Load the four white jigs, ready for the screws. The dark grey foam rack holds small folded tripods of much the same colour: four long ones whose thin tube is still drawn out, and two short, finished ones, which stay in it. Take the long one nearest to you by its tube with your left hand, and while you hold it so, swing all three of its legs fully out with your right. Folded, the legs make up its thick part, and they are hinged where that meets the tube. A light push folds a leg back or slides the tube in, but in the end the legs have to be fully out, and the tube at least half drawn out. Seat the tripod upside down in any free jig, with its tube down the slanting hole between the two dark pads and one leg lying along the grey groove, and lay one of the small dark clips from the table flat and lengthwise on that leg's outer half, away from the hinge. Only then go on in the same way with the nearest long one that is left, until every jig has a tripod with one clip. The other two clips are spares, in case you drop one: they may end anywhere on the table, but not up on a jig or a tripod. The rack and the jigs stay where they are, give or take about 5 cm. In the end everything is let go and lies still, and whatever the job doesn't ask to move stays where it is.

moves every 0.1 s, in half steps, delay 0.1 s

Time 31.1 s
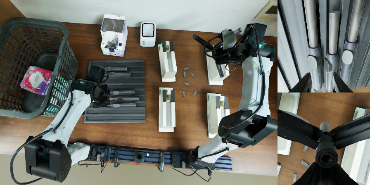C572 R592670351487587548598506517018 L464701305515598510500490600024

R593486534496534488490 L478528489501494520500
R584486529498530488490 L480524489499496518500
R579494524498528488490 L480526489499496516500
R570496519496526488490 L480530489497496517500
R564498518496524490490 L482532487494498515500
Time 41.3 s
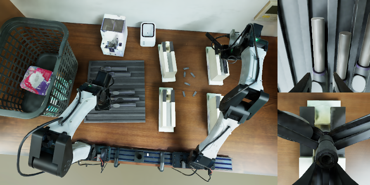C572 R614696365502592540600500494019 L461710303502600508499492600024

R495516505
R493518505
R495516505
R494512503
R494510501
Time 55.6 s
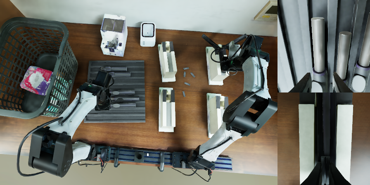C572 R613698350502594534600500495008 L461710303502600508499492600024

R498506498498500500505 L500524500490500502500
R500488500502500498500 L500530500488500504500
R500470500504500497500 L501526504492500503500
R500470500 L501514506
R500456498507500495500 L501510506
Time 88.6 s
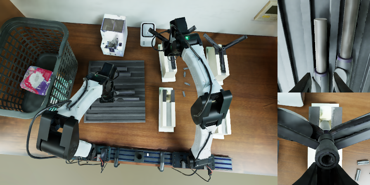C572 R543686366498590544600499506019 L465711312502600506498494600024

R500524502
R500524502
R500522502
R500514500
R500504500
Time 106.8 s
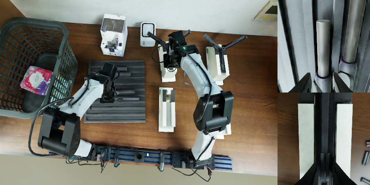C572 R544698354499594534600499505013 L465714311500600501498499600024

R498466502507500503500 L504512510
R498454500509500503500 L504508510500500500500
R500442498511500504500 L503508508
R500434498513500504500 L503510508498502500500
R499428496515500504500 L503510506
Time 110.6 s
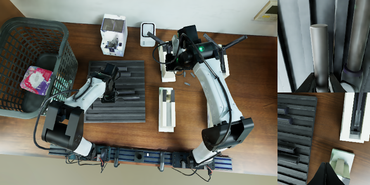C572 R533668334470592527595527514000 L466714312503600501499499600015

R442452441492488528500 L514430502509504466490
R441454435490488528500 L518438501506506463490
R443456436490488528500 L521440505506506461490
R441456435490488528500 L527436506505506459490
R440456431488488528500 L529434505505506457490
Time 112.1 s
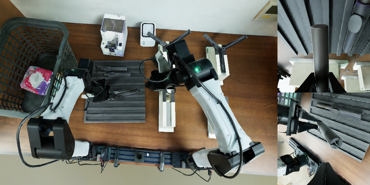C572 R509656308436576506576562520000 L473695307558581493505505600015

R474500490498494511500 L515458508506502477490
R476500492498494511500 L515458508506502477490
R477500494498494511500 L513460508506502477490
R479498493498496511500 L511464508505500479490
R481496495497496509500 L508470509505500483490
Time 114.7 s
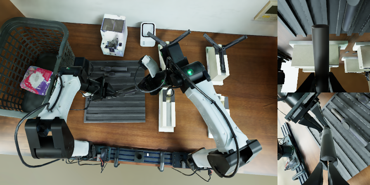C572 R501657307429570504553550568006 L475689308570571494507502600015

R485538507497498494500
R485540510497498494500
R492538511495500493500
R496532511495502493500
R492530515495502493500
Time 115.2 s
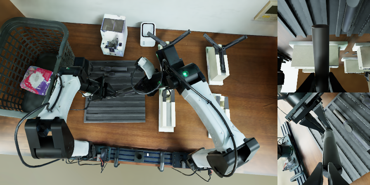C572 R499658307428570504551549570006 L475689308569572494506502600015

R491528518495502493500 L504498499
R485524523495502493500 L504498499
R482516529497502492500 L506496499
R474506539497502494505 L506494499
R469500544497502494505 L506494501
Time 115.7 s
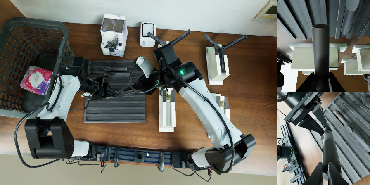C572 R496658310428570503551549570008 L474689308568573494506502600015

R459500549497504492500 L506494501
R454502554497504492500 L506494499
R445510558494504491500 L506494499
R437520559494502491500 L504496499
R430538556492504491500
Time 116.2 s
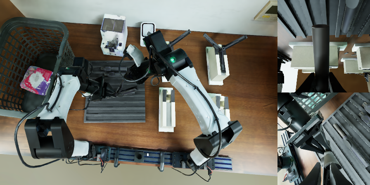C572 R486653319428569504550549571010 L475689308570572494506502600015

R427554548492504491500
R435564535492504491500
R442562530497506492500 L496506501
R457554523499506494500 L496508501
R466552518499506494500 L496508501
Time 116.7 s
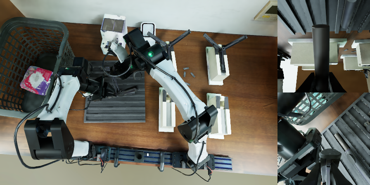C572 R472662324429570502550550571010 L476687308571570495506501600015

R482546513497506492500 L496510499
R494548511494506491500 L494510499
R519530505494504491500 L496508499
R542512499494504491500 L498506500
R565498487497504492489
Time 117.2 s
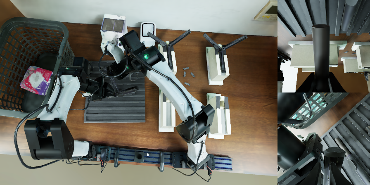C572 R471664323429571501551550570010 L475688308570572495506502600015

R578480479501504496489
R580462479506502499500
R569464477506500501500
R555482477
R545498480
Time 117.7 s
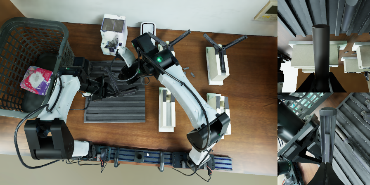C572 R483660318430572502553550569000 L475688308570572495506501600015

R538500486
R533496491
R528494495
R528492495
R528494495
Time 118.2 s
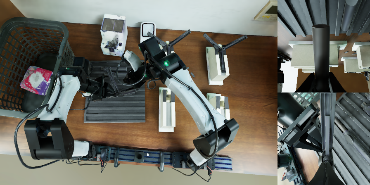C572 R488661314431572501553550569000 L475688308570572495506501600015

R528494495
R528494495
R524494496
R518494501
R515496504
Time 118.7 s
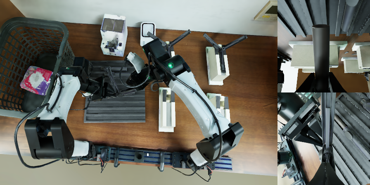C572 R490661313431572501553550569000 L475688308570572494506502600015

R513496504
R515496504
R513496504
R511498502
R506498501
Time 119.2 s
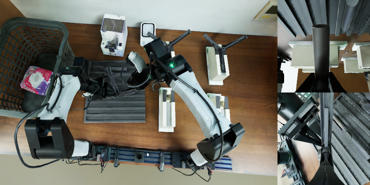C572 R491660313430572502553549569000 L475688308570572494506502600015

R504500499
hold
hold
hold
R512506486
R522514474
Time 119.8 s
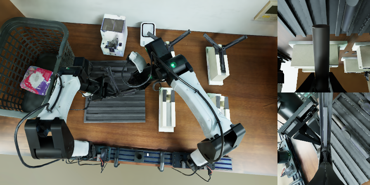C572 R493661312431572501553549569000 L475688308570572494506502600015

R523518470
R516518475
R507524479502500502514
R501530482500500500507
R491544483500500500516
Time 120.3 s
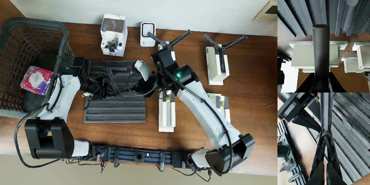C572 R497665306430572503553549569008 L475689308570572494507502600015

R481554485498500500512
R475560484498502498530
R468562479495500497523
R463562482497502496533
R459562486497502496523
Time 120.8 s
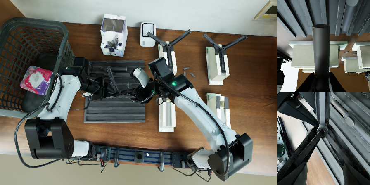C572 R494676303429571502551549570053 L475689308570572494507502600015

R456564489497504496533
R454564493495504495523
R451568498495504493524
R448576502492504491514
R464570502490504489507
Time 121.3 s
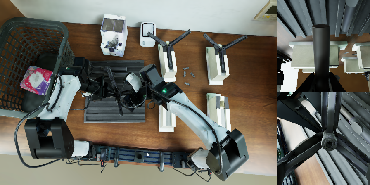C572 R485682303427569504550548572098 L475689308569572494507502600015

R480556499490504489500
R490542500492504491500 L504496499
R490540500492504491500 L504496499
R520510497492504491500 L504496499
R552478494494504491500 L506494499
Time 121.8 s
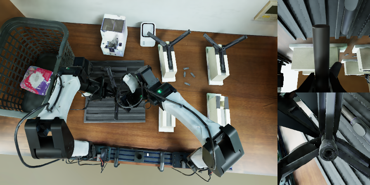C572 R484685303428570503551549570098 L474690308568574494507502600015

R552466498497502494500 L506492501499498494490
R536452510508500501500 L504492501
R512450522526488508500
R499454529536478510500 L492504501501502506490
R494458535544470511500 L492506501501502508490
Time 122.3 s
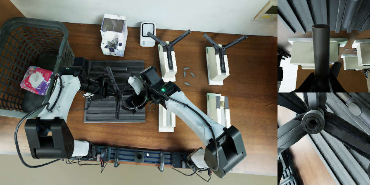C572 R491687300434575498553548570098 L476688308572569494505502600015

R492460540549464512500 L492506501503502508490
R489462546551462514494 L494506499501502506490
R488466551553460514494 L495506495
R487474547550460510491 L499504496
R488482536546460509494
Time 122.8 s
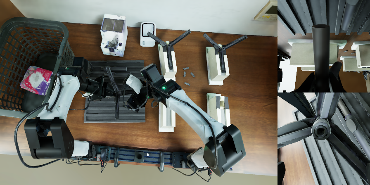C572 R490686304431573501535531589090 L475688308571571495505503600015

R485482533546460511490
R485480531546460511493
R482482527544460511490
R482486525544460509493
R481486521542462509491
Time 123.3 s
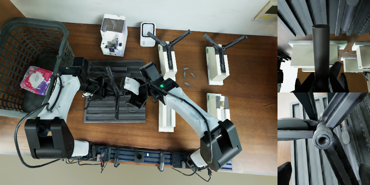C572 R488688307429571502512510599074 L475688308570571494506502600015

R481486519540464510493
R482484515534470511500
R484488513532470509493
R483492509532470507494
R485496508528472508500
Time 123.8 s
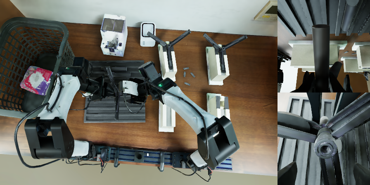C572 R486689309427569503494489599062 L475688308570571494506502600015

R487492506519480507500
R490490502511486506500
R492488501507492505500
R492488501503494506500
R492488501503494506500
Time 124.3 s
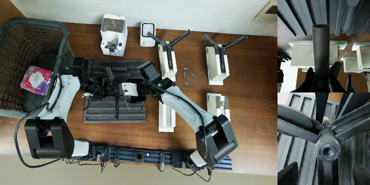C572 R485689309427568503488483598062 L475689308570571494506502600015

R492490501503494506500
R492490503503496506500
R494490503
R496492503
R499494504
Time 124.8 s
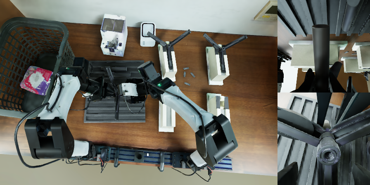C572 R484689309425566502486482597062 L475689308570571494506503600015

R499494504
R499494504
R499494504
R499496504
R501498504
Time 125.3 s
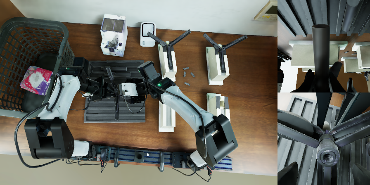C572 R484688309425566502486481597062 L475689308570571494506503600015

hold
hold
hold
R500500502500500500460
R500500500500500500460
R500500500500500500460
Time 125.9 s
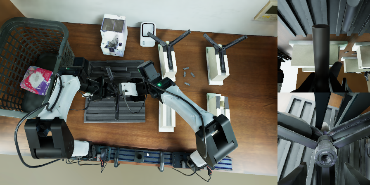C572 R484688309425566502486481597024 L475689308570571494506503600015

R502502500498500498476
R502502500500500498482
R500500500500500500482
R500500500500500500482
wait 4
L500500500500500500522
L500500500500500500522
L500500500500500500516
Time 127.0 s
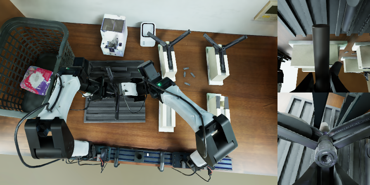C572 R484688309425566502485481597019 L475689308570571494506502600035

hold
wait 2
L488490500
L478478502
R518480499 L470468505
R534462498 L464462518508500501500
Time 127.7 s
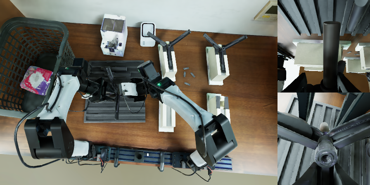C572 R484689309425567501485482597019 L474687306570571491506506600035

R551440500500508502490 L463462520510500500500
R557412503507514505490 L462466518508500501500
R541414501510512509490 L470476517507500503500
R546422499505522505490 L479494520508500509488
R560438494498532502490 L483508521507500515488
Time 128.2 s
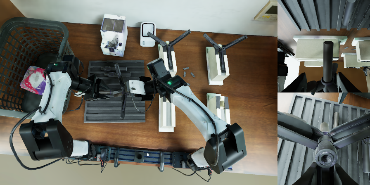C572 R494679309426567505492483598019 L469681307571570494506503600029

R554454495496532501490 L483512519503498516494
R567470487493536497490 L481516519503496520500
R580494479487542494490 L483520521502496522500
R572506480487536494490 L484516517501496520500
R574502482489540496490 L484518515500494522500
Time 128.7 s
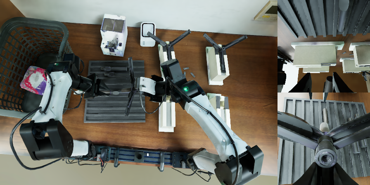C572 R506671308429568520514485598019 L468683309565576496506500600024

R582504479487542496490 L483520519502494526500
R574510480487538494490 L484518515500494522500
R576506482489538496490 L482520513500494524500
R581510477489542496490 L482522515502492526500
R575514478489538496490 L484520513502494522500
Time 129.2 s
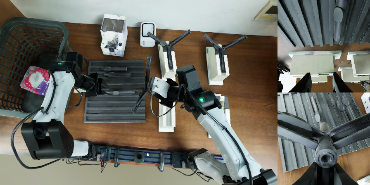C572 R519669305436570532536490593019 L467686312557582499505498600024

R575510478491538495490 L481520507498492525500
R581514477489542494490 L479524507498492525500
R573518478489536494490 L481522507500492522500
R576514480491538495490 L481524507500492524500
R582516479489542496490 L481524509500492526500
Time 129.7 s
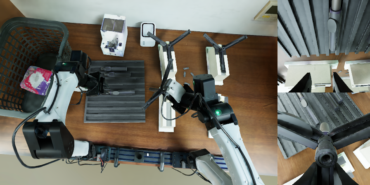C572 R533667302446573543556492583019 L466689314548587501504497600024

R573518478489536496490 L481520507500494524500
R573514478489538496490 L479522507500492524500
R581516477489540496490 L477526510500492526500
R569516479489534496490 L479524509500492524500
R573516478491536495490 L477524510500492526500
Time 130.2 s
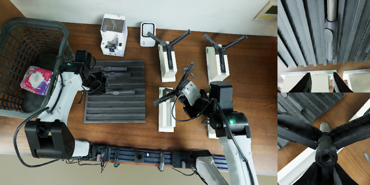C572 R548667298460576551574495567018 L465692316539592503503496600024

R577516475489538496490 L477528510500492526500
R569514479491534495490 L479526507500492524500
R571512476491536495490 L477528508498492525500
R577508475491538495490 L476530512498490527500
R567506479493534495490 L477528510498492525500
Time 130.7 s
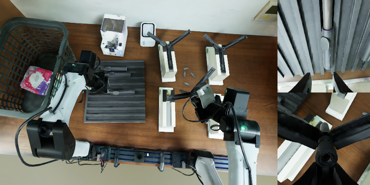C572 R563668294473580553588498547018 L465694317530595506502493600024

R570500481495534493490 L475534510498492527500
R578496479495536493490 L475536510499492529500
R570494482497532492490 L475534508498492527500
R572490482497532492490 L475538508496490527500
R577494477493534493490 L473540510496490527500
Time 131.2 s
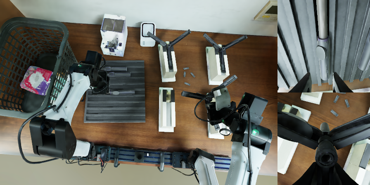C572 R576668291487583555597499525018 L464698319519598508501491600024

R568494483494530491490 L475538510496492525500
R570498482492530491490 L475538506496492525500
R577498477490534491490 L475536508498492523500
R570498481493530493490 L477534506497492521500
R566502479491528493490 L478534504497494519500
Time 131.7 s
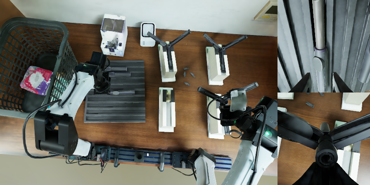C572 R591667288502585552600497502018 L463702321511599508500491600024

R560506480491526495490 L480532503497494517500
R558508482491526495490 L480532503495494517500
R538506486493518495490 L480526501496494515500
R527510492495512495490 L480528503496496513500
R523514494495510497490 L482528503496496513500
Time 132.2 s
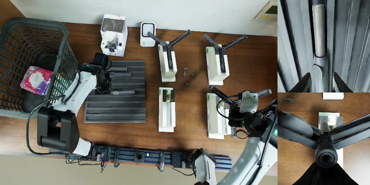C572 R599669285508587548599496491018 L462705321507599508500492600024

R523520494496510499490 L482530501496496513500
R519524493494510499490 L482528499496496513500
R513528494494508501490 L484524499496496511500
R509534492494506501490 L484522501496496511500
R507540491492506503490 L484522501496496511500
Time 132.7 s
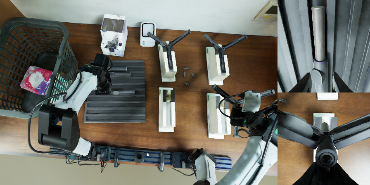C572 R601670286511587548599495488018 L462708321506600507500493600024

R505540491492506503490 L484524501496496511500
R505536491492506503490 L484522501496496511500
R505530491492506503490 L484520499496496511500
R505526491494504501490 L484518499496496511500
R505522491494504501490 L484516501498496511500
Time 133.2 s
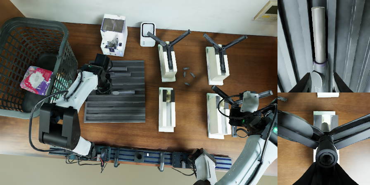C572 R602672286510588547599496488018 L462709321506600507500493600024

R504522489494504501490 L484516501498496511500
R504522489494504501490 L484516501498496511500
R504522489494504501490 L486514498497496509500
R503516491496504501490 L490508500499498506500
R503508495 L494502501
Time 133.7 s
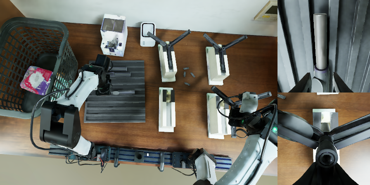C572 R602675285510589545599496487018 L460711321502600505499495600024

R502504498
hold
hold
hold
hold
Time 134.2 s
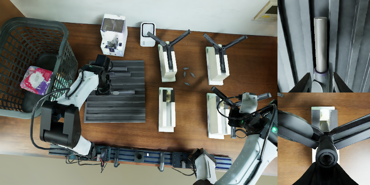C572 R602675285510589545599496486018 L460711321501600505499495600024

hold
R502504502500498500490
R505510503
R505514505500496502490
R505518505499494504490
R503518506499494504490
R501518508501492504490
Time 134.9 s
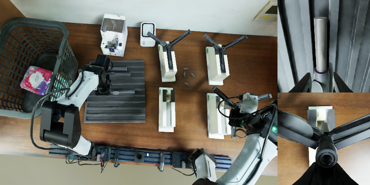C572 R604678285511589544599496484018 L460711321501600505499495600024

R497512509503492504490
R495508507501492504490
R493504507501492504490
R493502507503492504490
R493500507503492504490
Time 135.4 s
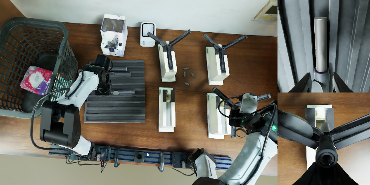C572 R605679285510589544599496485019 L460711321501600505499495600024

R493500507503492504490
R495500505502494502490
R496498503
hold
hold
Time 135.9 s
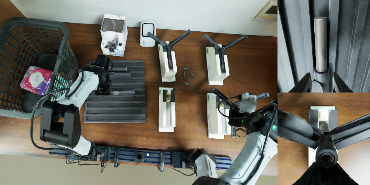C572 R604679286507589545599498488019 L460711321501600505499495600024

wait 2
R502508502496500503490
R502518502493500507490
R502526502491500510490
R502526502491500508490
R502516502495500505490
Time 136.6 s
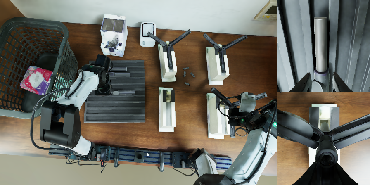C572 R604683286504591542599501488019 L460711321501600505499495600024

R500510500
R500506500
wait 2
R501508504
R501512508
R499514508
